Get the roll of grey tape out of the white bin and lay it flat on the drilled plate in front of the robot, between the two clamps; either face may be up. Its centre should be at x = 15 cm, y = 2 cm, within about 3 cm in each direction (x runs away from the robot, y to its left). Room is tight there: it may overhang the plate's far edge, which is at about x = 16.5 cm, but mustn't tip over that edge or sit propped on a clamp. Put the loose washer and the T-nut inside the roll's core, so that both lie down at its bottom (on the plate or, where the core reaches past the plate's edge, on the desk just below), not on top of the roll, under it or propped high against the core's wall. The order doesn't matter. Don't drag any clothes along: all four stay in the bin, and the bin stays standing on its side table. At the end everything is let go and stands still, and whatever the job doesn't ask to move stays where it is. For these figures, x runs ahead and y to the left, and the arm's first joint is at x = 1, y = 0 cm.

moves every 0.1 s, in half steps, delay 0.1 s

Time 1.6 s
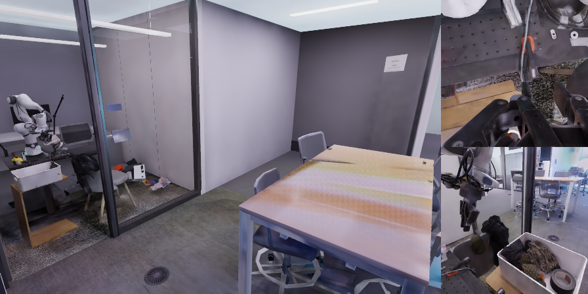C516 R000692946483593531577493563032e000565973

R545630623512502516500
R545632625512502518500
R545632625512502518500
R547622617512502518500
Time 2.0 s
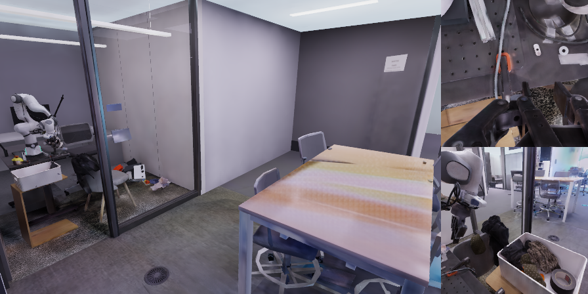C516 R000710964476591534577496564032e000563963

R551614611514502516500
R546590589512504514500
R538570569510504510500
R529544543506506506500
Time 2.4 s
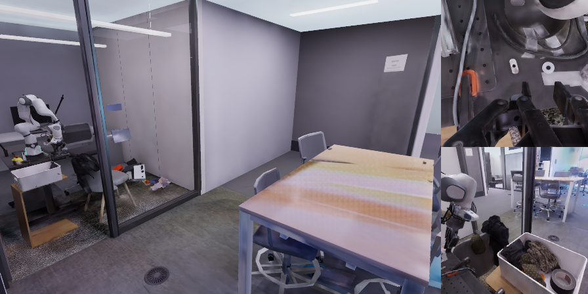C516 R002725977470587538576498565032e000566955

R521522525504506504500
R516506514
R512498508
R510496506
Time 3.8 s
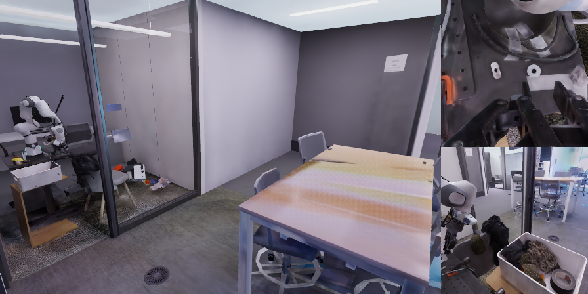C516 R004728981469586540578499562032e000569953

R465542537
R455554541
R463550527
R474544513
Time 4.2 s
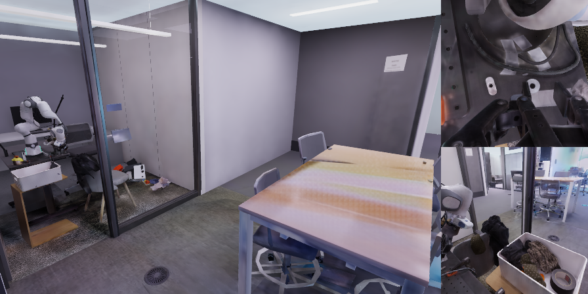C516 R000733987469586540579499561032e000571953

R486532502
R492522496
R496516496
R498512496
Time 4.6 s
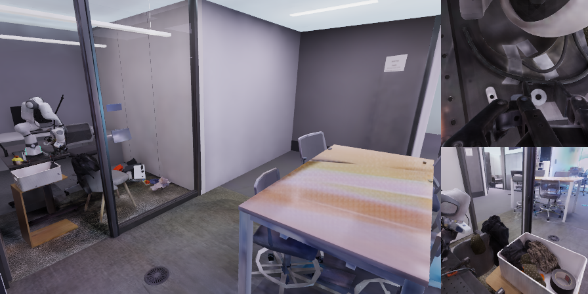C516 R000736988469586540579500561032e000573953

R500512496
R500512496
R500512496
R500512496
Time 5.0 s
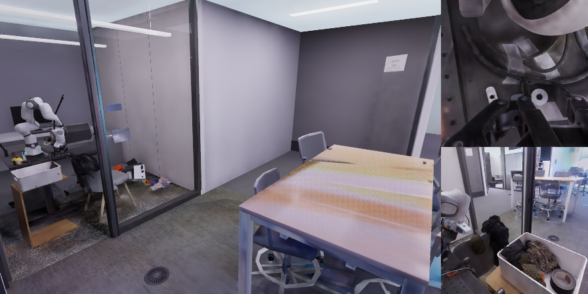C516 R000737988469586540579500561032e000573953

R500510496
R500510496
R500508496
R502508496
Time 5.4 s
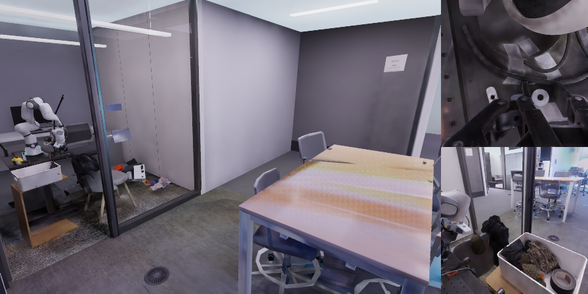C516 R000737988469586540579500562032e000573953

R500506496
R500506496
R500506496
R500506496
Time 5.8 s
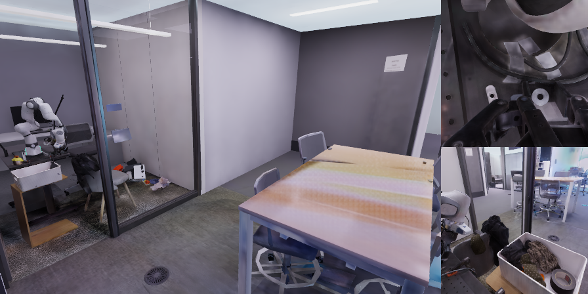C516 R000737988469586540578498563032e000574953

R500504496
R500504498
R500504498
R500504498
R500504498
R500504498
R500504498
R500504498500500500493
R500502498500500500493
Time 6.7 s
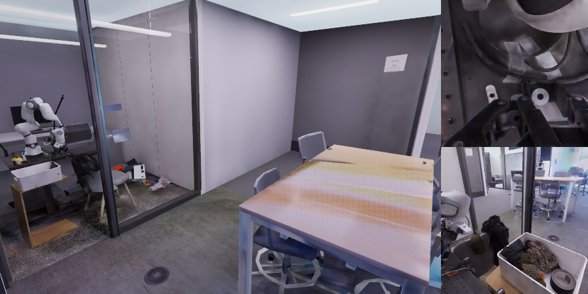C516 R000737988469586540578498563030e000574952

R498502496500500500495
R494502496
R494502496500500502490
R494502496500502502490
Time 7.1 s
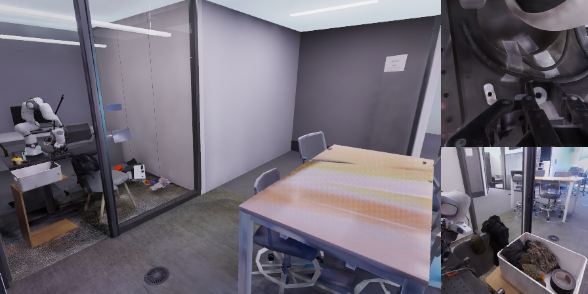C516 R000737988470586540577498563022e000574952

R494504496500502502479
R492498496500500502482e496496502
R494482494500500502482
R494464494500500502482
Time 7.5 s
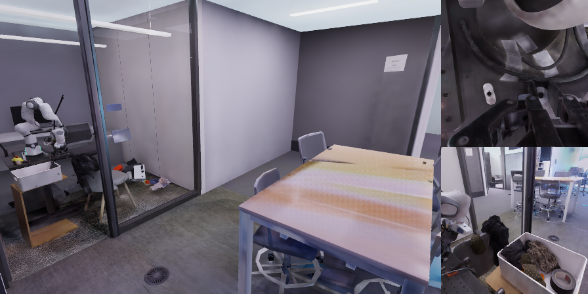C516 R000737988470586540578498563018e000573952

R496440486506500506490
R498416482514500512490
R503410480516498514490
R505414476516498512490
R499436480510496508490
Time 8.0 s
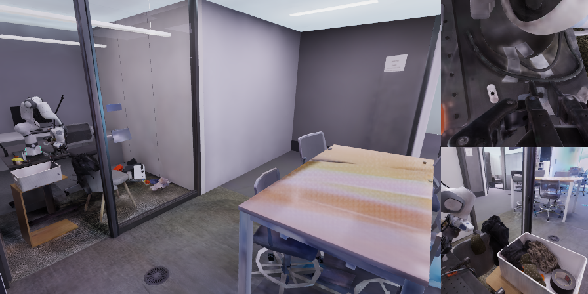C516 R001729986466581547579497561018e000571952

R490454488504494506490
R486468494500492506490
R484474496498492504490
R486474496498494504490
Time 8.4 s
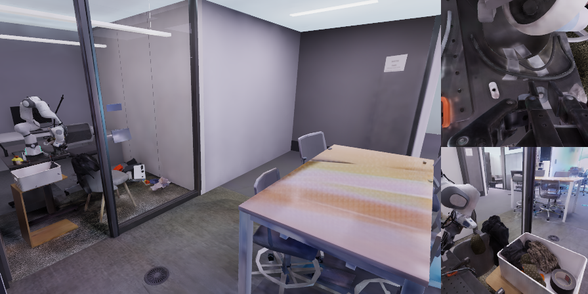C516 R001727985466580549579497561018e000570952

R488474496498494504490
R490476496
R494482496
R496490496
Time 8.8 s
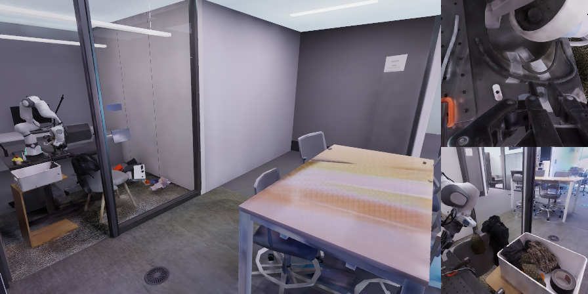C516 R000724985463579548577497563018e000569952

R496498498
R494502500
R494506500
R496506500
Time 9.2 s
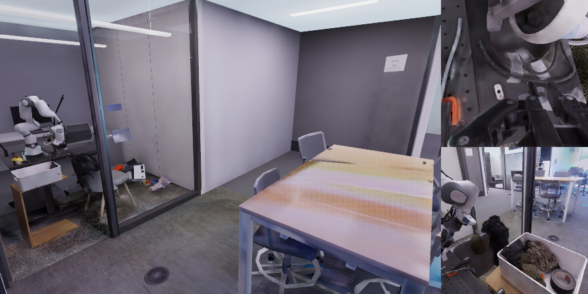C516 R000723984463580548578498563018e000568953

R498504500
hold
R502504500
R504504500
R504504500
R504504500
R488500482
R473498465502496500490
R438494424502492500490
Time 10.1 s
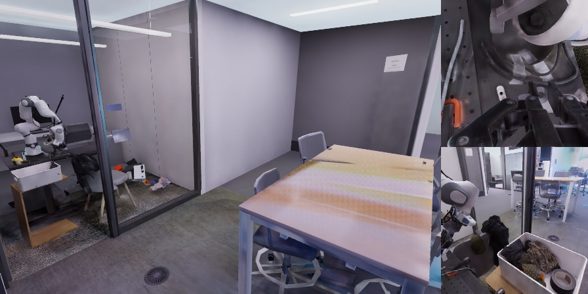C516 R000724983462579548578499563018e000568952

R409488389504490500490
R386490367506486500490
R374492358506486500490
R372500360506484500490
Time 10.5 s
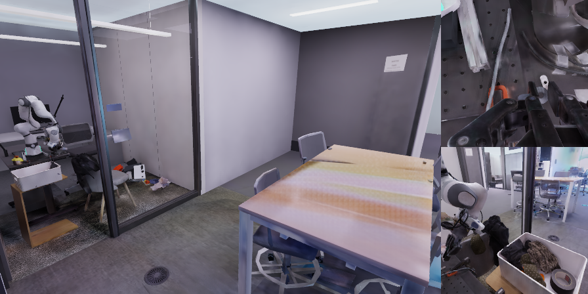C516 R000725965459579546574500567018e000567949

R374506366508484500490
R381514379508484502490
R389520387508484500490
R414536426508488500490
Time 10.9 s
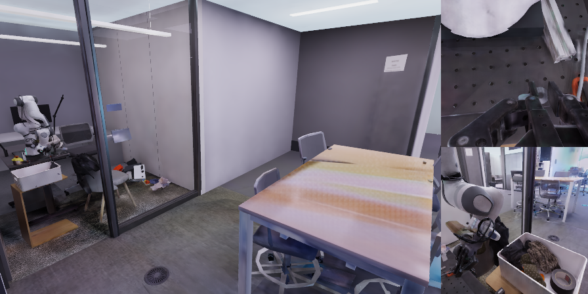C516 R000727945454577544569501572018e000567942

R437550460506492498490
R466550487504494498490
R484542500504496498490
R496530500
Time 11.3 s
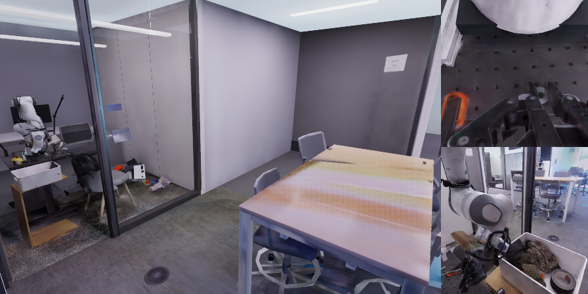C516 R000732940453576544568500573018e000569936

R500520496
R504512494
R506510492
R506508490
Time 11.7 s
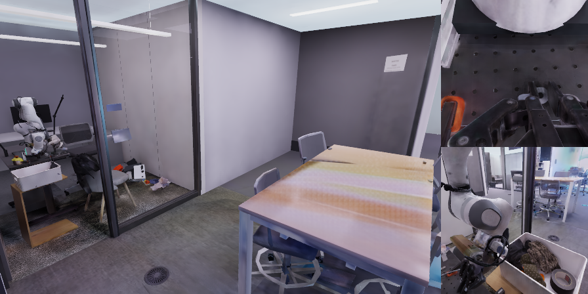C516 R000734941453576544568500573018e000570934

R506508490
R504506492
R502504496
hold
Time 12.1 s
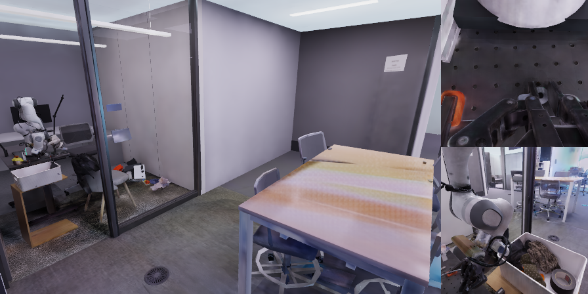C516 R000734940453576544567498574018e000571934

hold
hold
hold
hold
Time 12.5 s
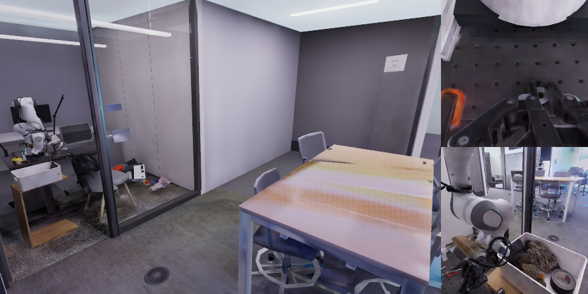C516 R000735939453576545567498574018e000571933

R500498500500500500514
R500498500500500500512
R500496500500500500512
R500496500
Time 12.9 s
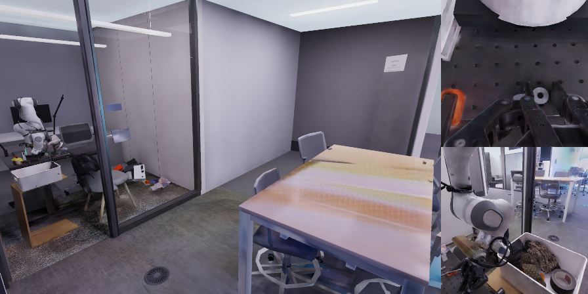C516 R000735939453576545567498574031e000571933

R510474500
R520452501
R549434531496496496493
R578420566492490492493
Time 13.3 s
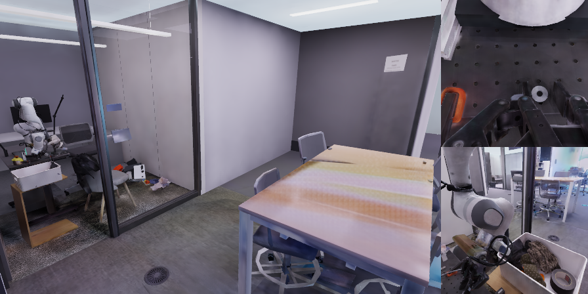C516 R000732939453577544567498574028e000569937

R603424603490488490500
R613430627488486490500
R610458639486486490500
R606484639486488490500
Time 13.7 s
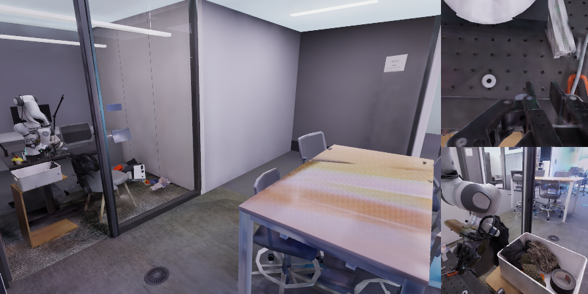C516 R000724953456582537560497580023e000566948

R599508625490490490500
R593526611492492490500
R572530586494496494500
R554532570
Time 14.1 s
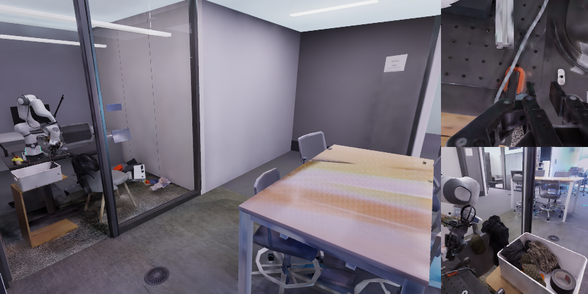C516 R000725968459587528553498585023e000566954

R533524549
R519516535
R509510524
R505506520
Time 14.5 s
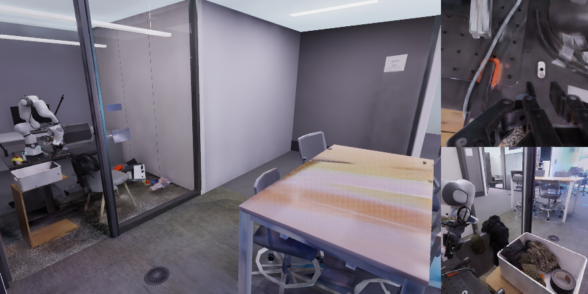C516 R000727972459587528553498585023e000567953

R504504518
R502502518
R502502516
R500500510
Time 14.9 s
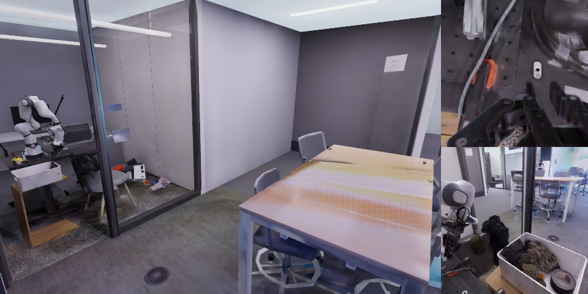C516 R000728973459586528554498584023e000568953

hold
hold
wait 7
R486516508
R472532517500504500500
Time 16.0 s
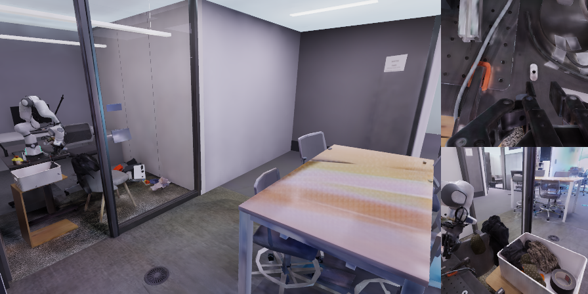C516 R000728974459586529555499584023e000568953

R457544525
R447552531500504500500
R455546525
R470538517
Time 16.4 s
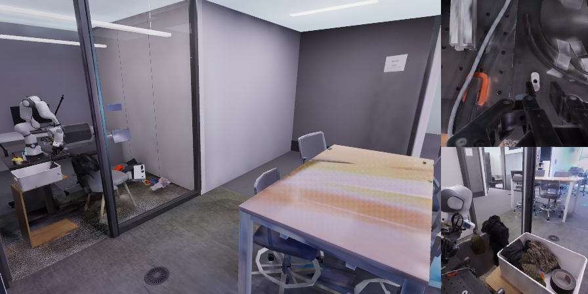C516 R000734978460587530558499581023e000570953

R482526510
R492518506
R494512504
R496510504
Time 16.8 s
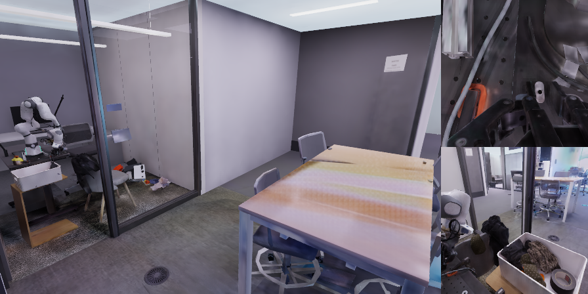C516 R000737978460587530558499581023e000572952

R496508502
R496508502
R496508502
R496508502
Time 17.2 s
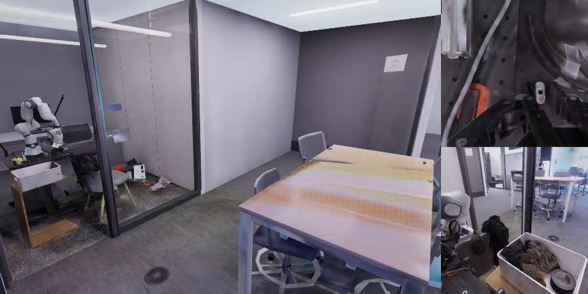C516 R000737978460587530558499581023e000572952

R496508502
R496508502
R496508502
R496508502
R496508502
R496508502
R496508502
R496508502
R496508502
R496508502
R496508502
R496508502
R496508502
R496506502502498500492
R496504502502498500492
R496506502502498500495
R494506502
R494506502502498500491
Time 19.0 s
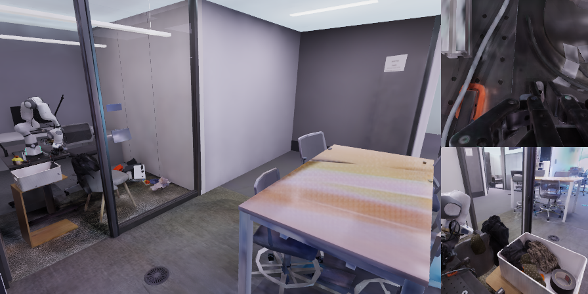C516 R000737978460587530558499581015e000572952

R494506502502498500491
R494506502502498500488
R494506502502498500491
R494490500502498500491
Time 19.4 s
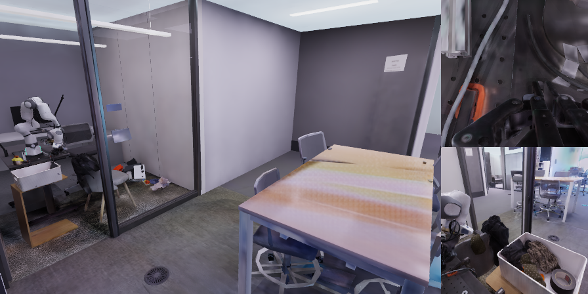C516 R000737979460587530558498581010e000572952

R496474498502498500491
R498448492506498508491
R498424484512496516491
R503416478512498518491
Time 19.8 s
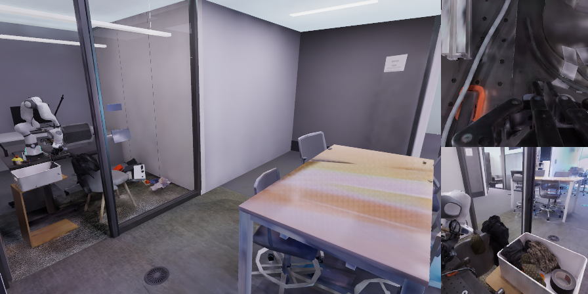C516 R000735979458585532558498581010e000571952

R509420472512498516491
R505442474508496510491
R497462478504494508491
R492476484500494506491
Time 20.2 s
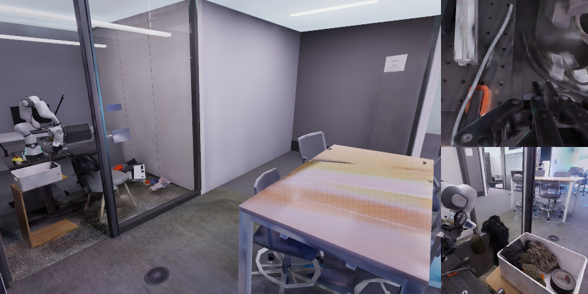C516 R000727978454581537560497580010e000569952

R490482486500494504491
R492482486500494504491
R492482486500494504491
R494484486
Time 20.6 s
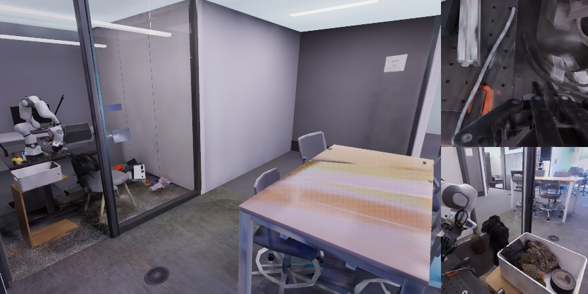C516 R000726977452580537558497581010e000568952

R498488490
R500492494
hold
hold
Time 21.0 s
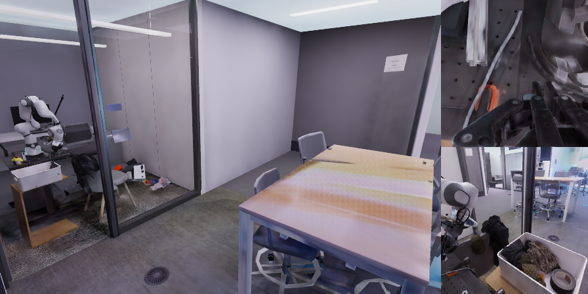C516 R000724976451580536557498582010e000568952

hold
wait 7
R486500486500496500491
R475496471500492502491
R446492434500482502491
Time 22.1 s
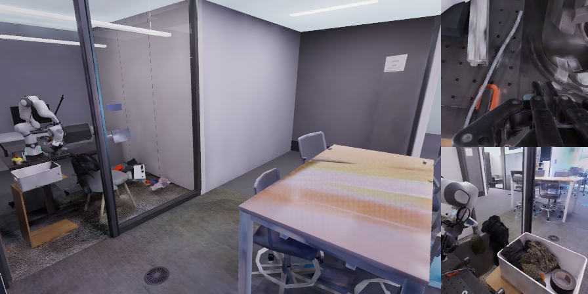C516 R000724975450580535556499583010e000568952

R423488402502472502491
R403498377504464502491
R394506367504460502491
R397520379504462502491
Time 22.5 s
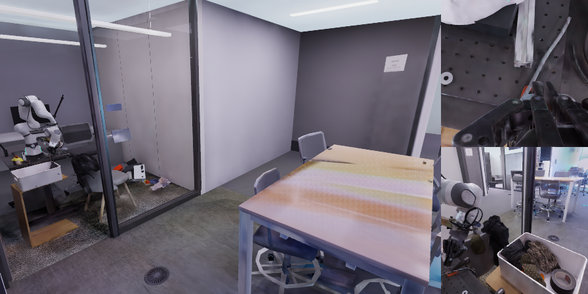C516 R000725958443578526542500591010e000567949

R405530395506464502491
R430542434506474498491
R453554469504484496491
R476552493504492494491
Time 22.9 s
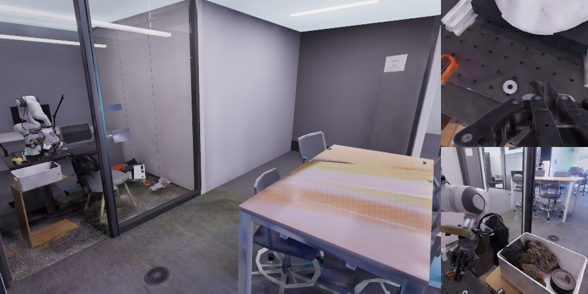C516 R000729945438576519530501596010e000568945

R490544504504496496491
R500532504
R504524502
R508518498
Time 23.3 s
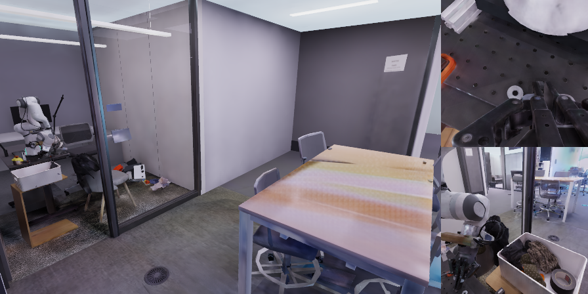C516 R000733946437575519528499596010e000570942

R510514496
R510512496
R510512496
R510512496
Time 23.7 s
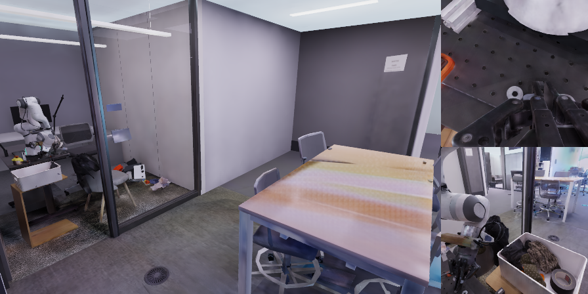C516 R000733945438576519528499596010e000570941

R508510498
R506506498
R502504500
hold
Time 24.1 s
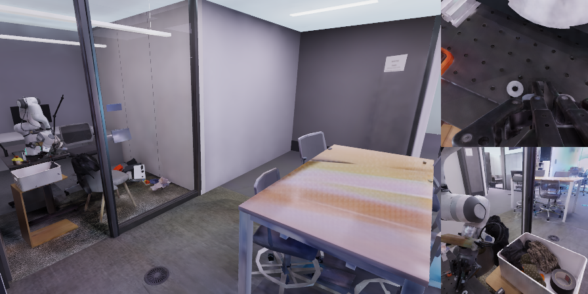C516 R000734945439577519528499596010e000571941

hold
hold
R500500500500500500514
R500498500500500500512
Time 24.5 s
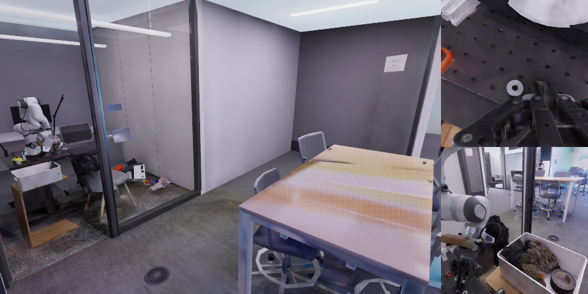C516 R000734945439577519528499596010e000571941

R500498500500500500512
R500496500
R508474490500498500528
R517452480500498498528
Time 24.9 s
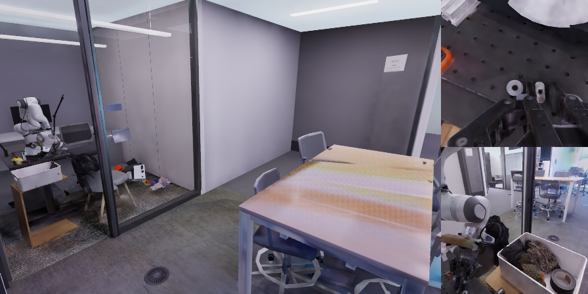C516 R000734945439577519528499596026e000571941

R532450429500484498525
R543452383500472496515
R548460345500462496505
R549470329502458498500
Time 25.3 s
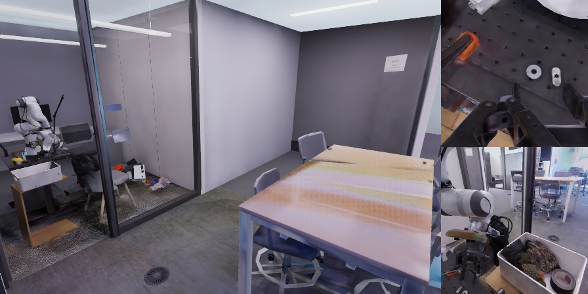C516 R000730932440579511517499598051e000570940

R547478325504456498500
R549484327504456500500
R551490329504454502500
R553492331504454502500
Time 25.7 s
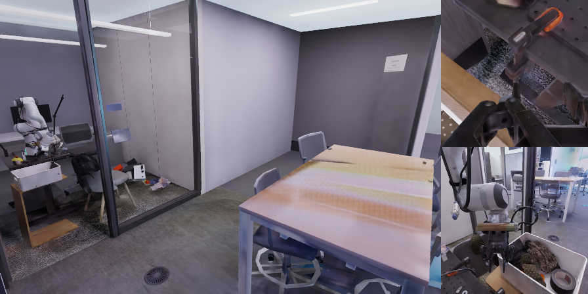C516 R000728904442581498495500600051e000571936

R555494331504454502500
R557496329502454502500
R559500330502454500500
R563504330502452500500
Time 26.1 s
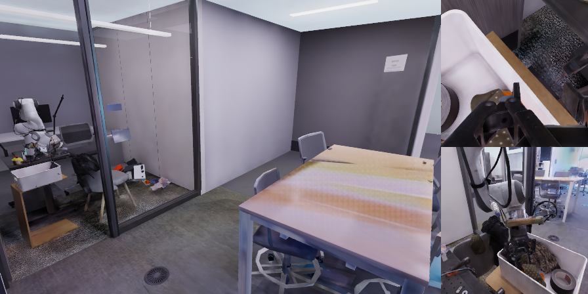C516 R000726878445582484473500596051e000575929

R565532336504456498500
R564558342504462498500
R555594377504474498500
R547622409504484500500
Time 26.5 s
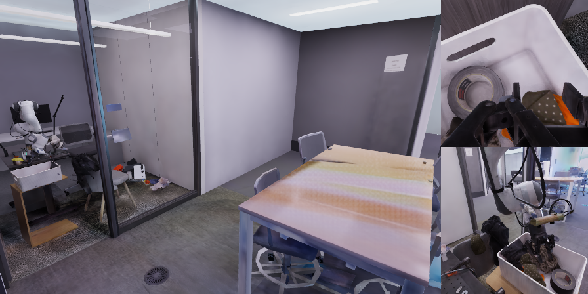C516 R000730854450583474455501589051e000582920

R540614445504490502500
R535596467502494502500
R531558481
R526526489
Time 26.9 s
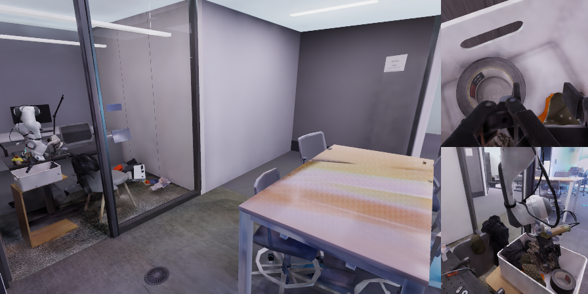C516 R000746847449582474453498588051e000593912

R524504493
R522494499
R516494502
R510496506
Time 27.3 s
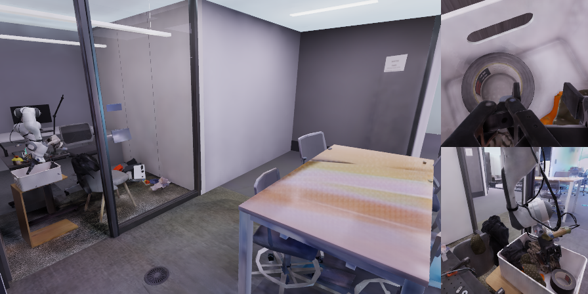C516 R000746846450582473452500588051e000596911

R504498508
R500498506
R498498506
R496498504
